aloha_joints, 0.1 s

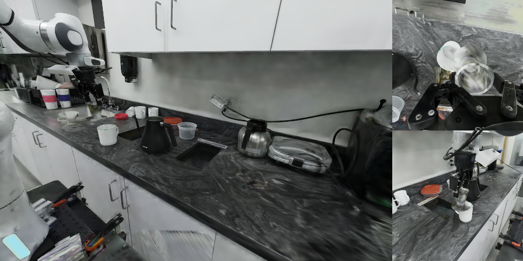R joints 10 -18 29 -139 5 130 25, 379 296 199, 14 2 -99, -15 99 0, 72. Camera 12 -497 362, 81 47 -34, 52 -85 7
[0.177, -0.309, 0.500, -2.424, 0.094, 2.272, 0.434, 0.82]

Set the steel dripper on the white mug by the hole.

[0.163, -0.338, 0.450, -2.482, 0.107, 2.301, 0.356, 0.70]
